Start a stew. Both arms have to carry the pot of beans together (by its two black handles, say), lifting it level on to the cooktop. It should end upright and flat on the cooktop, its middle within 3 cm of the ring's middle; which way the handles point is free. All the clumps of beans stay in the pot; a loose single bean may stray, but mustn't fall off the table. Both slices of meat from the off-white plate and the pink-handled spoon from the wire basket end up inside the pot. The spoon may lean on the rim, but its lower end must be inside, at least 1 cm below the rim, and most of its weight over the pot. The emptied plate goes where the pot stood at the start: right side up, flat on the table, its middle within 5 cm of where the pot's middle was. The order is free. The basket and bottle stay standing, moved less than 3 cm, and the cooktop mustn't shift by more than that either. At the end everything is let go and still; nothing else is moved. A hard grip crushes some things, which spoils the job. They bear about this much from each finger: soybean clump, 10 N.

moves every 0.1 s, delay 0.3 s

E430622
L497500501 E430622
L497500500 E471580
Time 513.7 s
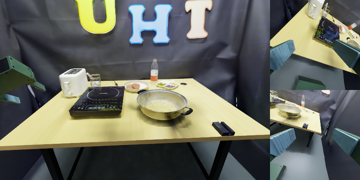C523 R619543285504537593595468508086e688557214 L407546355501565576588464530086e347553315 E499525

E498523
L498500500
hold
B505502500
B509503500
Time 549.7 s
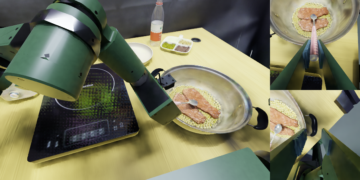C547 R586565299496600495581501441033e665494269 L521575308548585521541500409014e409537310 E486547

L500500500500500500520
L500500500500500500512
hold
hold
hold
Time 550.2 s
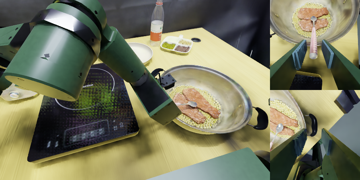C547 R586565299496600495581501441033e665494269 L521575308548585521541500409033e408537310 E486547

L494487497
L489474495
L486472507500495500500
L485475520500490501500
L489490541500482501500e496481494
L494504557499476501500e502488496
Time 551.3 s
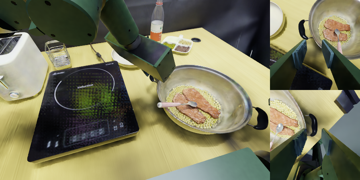C547 R586565299496600495581501441033e665494269 L513566331536586536571499430033e407527308 E486547

L500501503
hold
hold
hold
R500512500500501500500 L504509508
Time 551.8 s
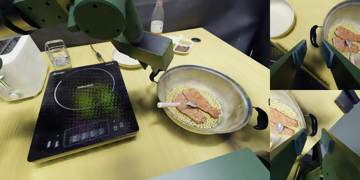C547 R586565299496600495581501441033e665494270 L512568341531586541580500440033e410528308 E486547

R500524500 L507519515500501500500
R500528500500501500500 L509524516
R499527499 L509524515
R499523499 L508521511
R500520499 L507518508e505504501
R500519499 L507517508e505502500
R499519499 L506517508
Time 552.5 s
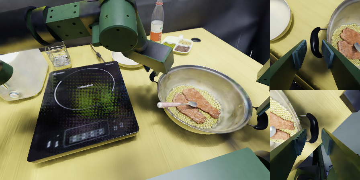C547 R586576299496600496580501440033e665495272 L516577347532586541580499439033e413533309 E486547

R499511499 L504510504
R500503499 L501503501
hold
hold
R500500500499500500467 L500500500500501500467
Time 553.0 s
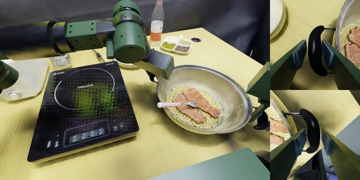C547 R586584298496600495580501440033e665495275 L519585351531586541580500440033e415535310 E486547

R500500500500500500467 L500500500500501500467
R500500500500501500479 L500500500500500500479
R500500500500501500479 L500500500500500501479
R500500500500500500479 L500500500500500500479
hold
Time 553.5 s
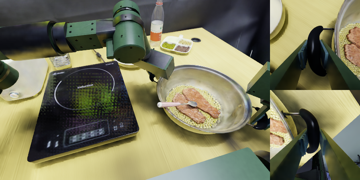C547 R585584298496600495580500440022e665495275 L519585351532586540579500439023e415535310 E486547

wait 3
R500488500 L500489500
R500477500 L500477500
R499467501 L499466500
R499461501 L498461500
R492465507500496500490 L485463497500496501490
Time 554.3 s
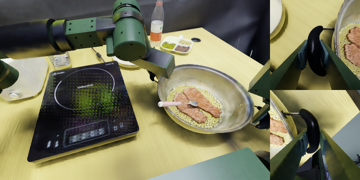C547 R586582298496600494580500440022e665495274 L519582350532586540579499439023e415534309 E486547

R485470513500492500490 L472469494500493501490e482473492
R476484520500488500490 L455483492501488500490
R470496525500485500490e472482538 L445494489501485500490
R467501527500484500490e469484544 L443499487500485500490
R466500528500484500490 L444499486500485500490
